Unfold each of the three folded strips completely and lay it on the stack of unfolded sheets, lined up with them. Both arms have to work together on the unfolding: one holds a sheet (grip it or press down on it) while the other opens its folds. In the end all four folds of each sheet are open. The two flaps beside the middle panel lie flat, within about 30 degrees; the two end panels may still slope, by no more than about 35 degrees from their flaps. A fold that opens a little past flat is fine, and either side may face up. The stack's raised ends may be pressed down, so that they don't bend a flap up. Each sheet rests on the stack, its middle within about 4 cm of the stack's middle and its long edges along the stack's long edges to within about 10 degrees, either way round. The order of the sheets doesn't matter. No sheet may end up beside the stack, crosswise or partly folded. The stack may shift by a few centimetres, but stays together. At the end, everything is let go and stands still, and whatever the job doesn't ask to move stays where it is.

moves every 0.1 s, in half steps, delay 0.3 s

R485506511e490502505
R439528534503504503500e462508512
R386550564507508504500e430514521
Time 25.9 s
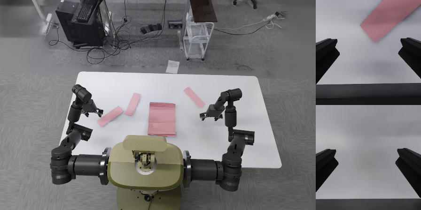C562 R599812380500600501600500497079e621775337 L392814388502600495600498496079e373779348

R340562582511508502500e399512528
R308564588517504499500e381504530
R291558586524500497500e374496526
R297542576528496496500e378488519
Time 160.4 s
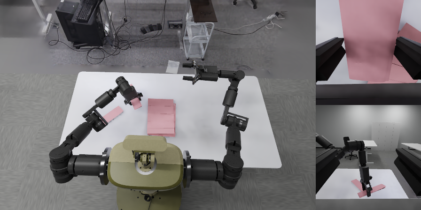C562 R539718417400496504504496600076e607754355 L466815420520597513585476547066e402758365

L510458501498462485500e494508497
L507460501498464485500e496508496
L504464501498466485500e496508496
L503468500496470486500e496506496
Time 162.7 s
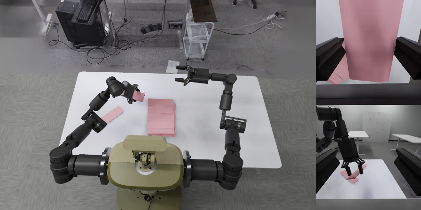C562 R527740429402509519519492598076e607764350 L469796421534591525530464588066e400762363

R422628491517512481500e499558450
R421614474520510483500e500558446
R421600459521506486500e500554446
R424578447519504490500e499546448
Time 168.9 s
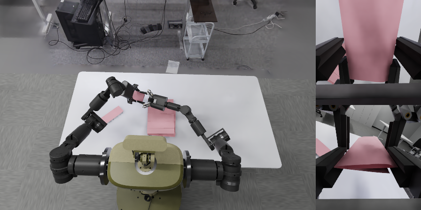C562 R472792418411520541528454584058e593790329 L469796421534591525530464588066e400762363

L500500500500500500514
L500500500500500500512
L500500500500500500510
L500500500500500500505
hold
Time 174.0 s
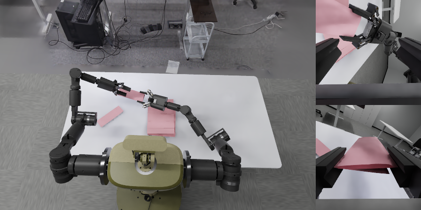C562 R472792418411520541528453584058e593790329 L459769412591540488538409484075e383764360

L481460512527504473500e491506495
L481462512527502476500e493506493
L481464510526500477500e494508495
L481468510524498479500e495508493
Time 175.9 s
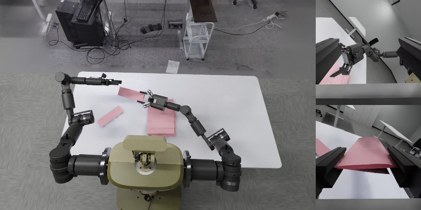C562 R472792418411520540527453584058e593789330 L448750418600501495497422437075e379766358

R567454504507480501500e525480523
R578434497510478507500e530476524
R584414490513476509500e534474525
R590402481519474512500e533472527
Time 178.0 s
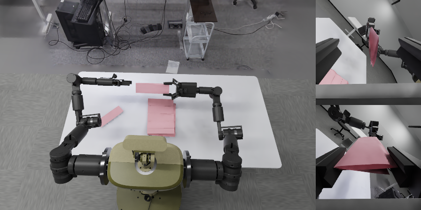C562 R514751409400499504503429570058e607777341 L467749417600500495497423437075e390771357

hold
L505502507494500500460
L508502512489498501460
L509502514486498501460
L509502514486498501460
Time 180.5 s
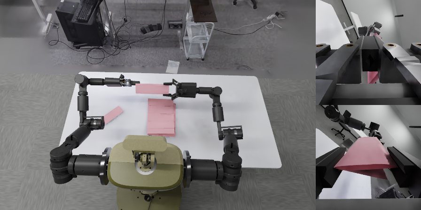C562 R513752408400500504503429570058e607777341 L476753419600500497499404473000e394773356

L499520499463500502500e486508495
L500520497465500500500
L501520496465500500500
L502514507480500501500
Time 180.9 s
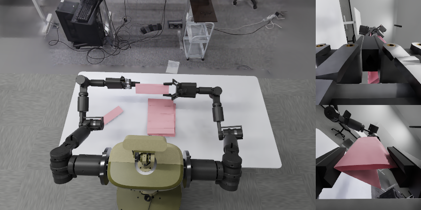C562 R513752408400500504503429570058e607777341 L476757420600500497500400500000e393773355

L503506521
L504500522
L506500511500500500528
L509500502500500500528
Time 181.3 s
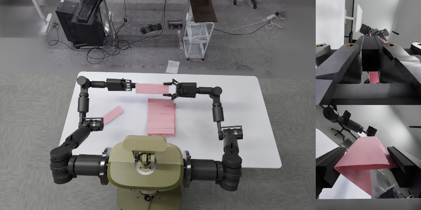C562 R514752408400500504503429570058e607777341 L476761421600501497501401516000e393773355

L510500501500500500524
L511500499500500500507
L507500493
L503500484
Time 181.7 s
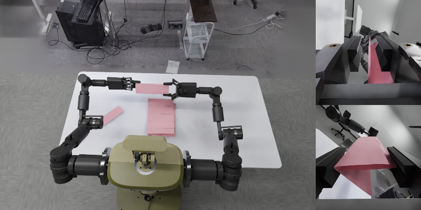C562 R514752408400500504503429570058e607777341 L477760423600500497501401516026e393771356

L502498483
L502498486
L502498489e490512491
L502498489e488512492
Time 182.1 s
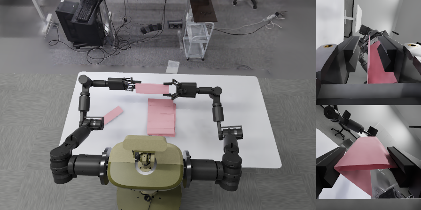C562 R514752408400500504503429570058e607777341 L478760421600500497501401516026e393773355

L501500490
L501500490
L500498492
L501500493
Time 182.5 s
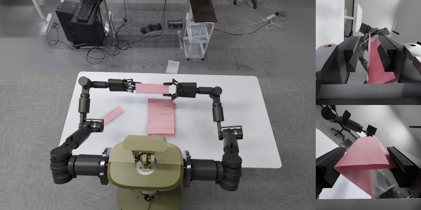C562 R514752408400500504503429570058e607777341 L479760418600501497501401516026e393776353

L501500493
L501498493
L500500494
L501500496
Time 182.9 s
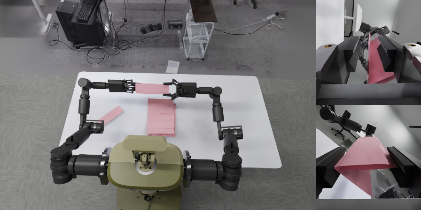C562 R514752408400500504503429570058e607777341 L479759417600500497501401516026e393777352

L501500496
L501500496
L501498496
L500498494
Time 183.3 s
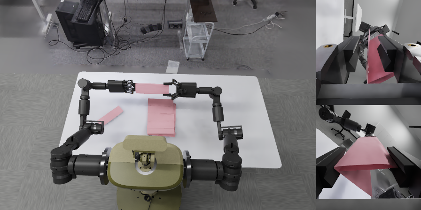C562 R514752408400500504503429570058e607777341 L479759416600500497501401516026e393778351

L501500493e488506495
L503500494e487504496
L501500496
L501500496
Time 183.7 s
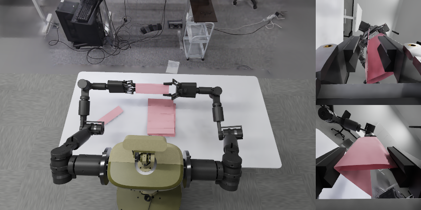C562 R514752408400500504503429570058e607777341 L479759414600501497501401516026e393779351

L500500497
L499500499500500500473
L500500500500500500473
L500500500500500500483
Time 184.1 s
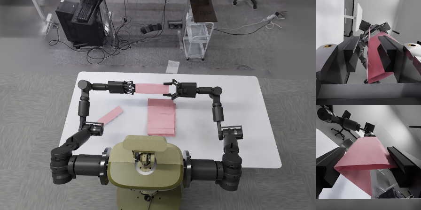C562 R514752408400500504503429570058e607777341 L479759414600501497501401516026e392780350

hold
hold
hold
hold
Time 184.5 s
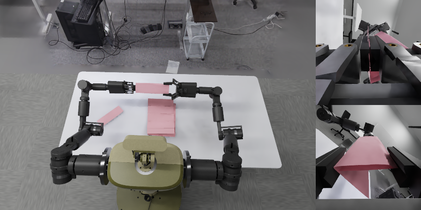C562 R514751408400499504503429570058e607777341 L479758414600500497501401516001e392780350

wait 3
R500502500500500500520
R500500500500500500520
R500500500500500500516
R500500500500500500505
hold
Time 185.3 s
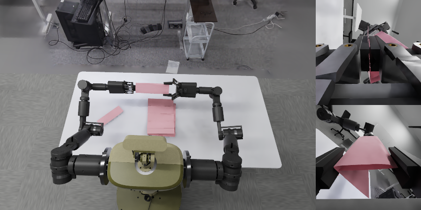C562 R514751408400499504503429570072e607777341 L479758414600500497501401516001e392780350

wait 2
R505506510497500500500
R508514518496500502500
R508516521494500503500
R505510515
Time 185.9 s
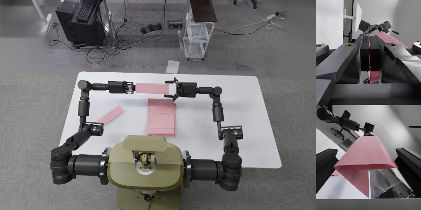C562 R514752409400499504503430571076e607777341 L479758414600500497501401516001e392780350

R500508494490498502500
R497510479483498501500
R499514475483500501500
R500514476483500501500
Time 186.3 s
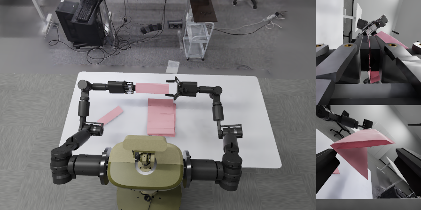C562 R516754412400498504504433574076e607777341 L479758414600500497501401516001e392780350

R501510484489500501500
R501490493489500501500 L500500503492500500499
R501476496480500501500 L500502506480500501499
R501472496479500500500 L500502508477500501499
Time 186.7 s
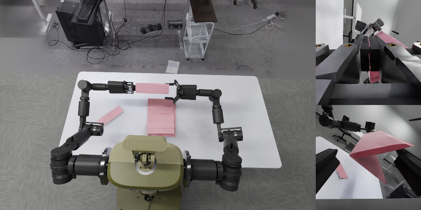C562 R515757407400498504504442581076e608779338 L479758414600500497501401516001e392780350

R500480497486500501500 L502500507484500499499
R500480500483500501500 L500500508482500500499
R500476500475500501500 L499500510475500501499
R501476499479500500500 L500500508477498501499
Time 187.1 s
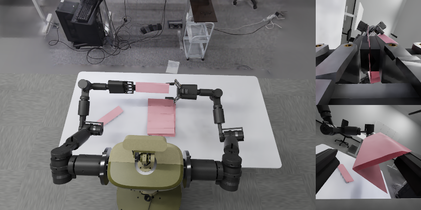C562 R515752406400498504504454588076e610779338 L479759415600501497502404529001e391779351

R501476499477498501500 L500500508477498501499
R501474499472498501500 L500500508472500501499
R499478499479500500500 L499500507477500501499
R499478499479500500500 L499500507477500501499
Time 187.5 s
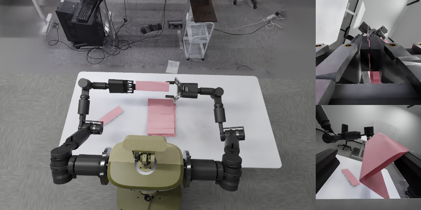C562 R515747406400498504504471596076e611777339 L480759417600501497502411546001e391777352

R501474499472500501500 L500500508470500500499
R501480499480500501500 L500498506479500500499
R500480497477500501500 L500498506477498501499
R500474497466500502500 L500498508468498503499
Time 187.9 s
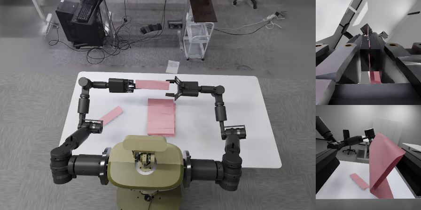C562 R515742406400498504504491600076e612775341 L480759418600501497503423564001e391776353

R501482499480500501500 L500498506480500501499
R502484504480498501500 L500498506479500500499
R500478508469498502500 L499498507467500500499
R501474511465500500500 L499494507463500502499
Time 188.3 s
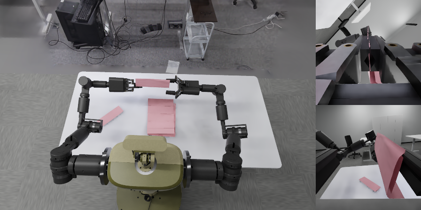C562 R515738405400498504504509600076e613773342 L480759420600502497503435576001e390775354

R501476511465500500500 L502494507463498502499
R501476514466500502500 L502494507465498500499
R501478514466500502500 L499492507465500500499
R501478514465498500500 L500492506463500502499
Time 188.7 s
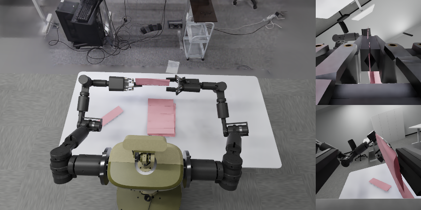C562 R515733407400498504503534594076e614769344 L480758421600502498503458591001e390773356

R501478514463498502500 L500490506463500502499
R501478514463500502500 L500490506466500502499
R499482513465500500500 L500488506466498502499
R512490508476500500500 L500492503480498501499
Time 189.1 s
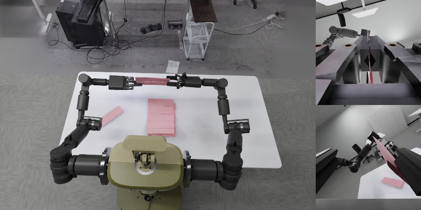C562 R516729411400498504502558581076e614764347 L480757422600502497503485599001e390771357

R524496503486500501500
R530500500487500502500
R530500500489500501500
R528500501489500501500
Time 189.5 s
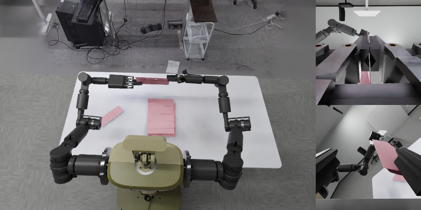C562 R518727412400499504502573568076e615761349 L480755423600503498502500600001e389770357

R526500501489500501500
R520508505486498501500
R515518511483498501500
R512520514483500501500
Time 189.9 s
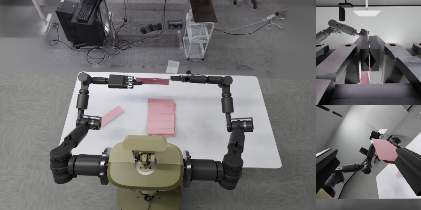C562 R524727412400498504501579562076e618761348 L480755423600503498502500600001e389770357

R511518512486500501500
R510516509487500499500
R509514508489500501500
R506512508489500501500
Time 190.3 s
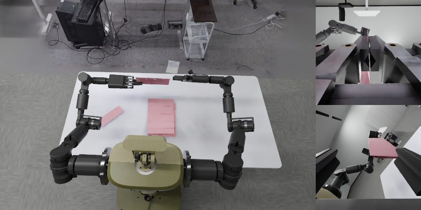C562 R527730415400498504500585552076e618760348 L480755423600503498502500600001e389770357

R506512508490500499500
R507510507492500500500
R506510505492500500500
R504508504
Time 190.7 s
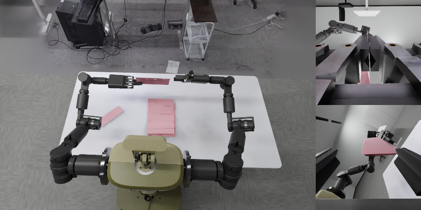C562 R529733417400498504501589545076e618760348 L480755423600503498502500600001e389770357

R504506504494500500500
R503506506494500500500
R502506504494498500500
R503506503
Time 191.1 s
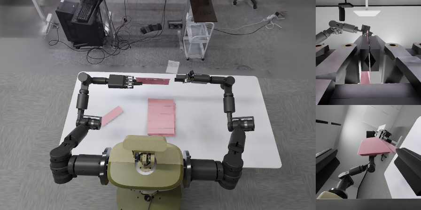C562 R530735418400498505500592540076e618759348 L480755423600503498502500600001e389770357

R503506503497500500500
R503504503494500500500
R503504503
R503506503
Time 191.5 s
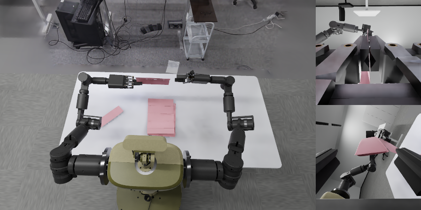C562 R531736419400498504500593538076e617758349 L480755423600503498502500600001e389770357

R503504503497500500500
R501502501
R501504501497500500500
R501504501
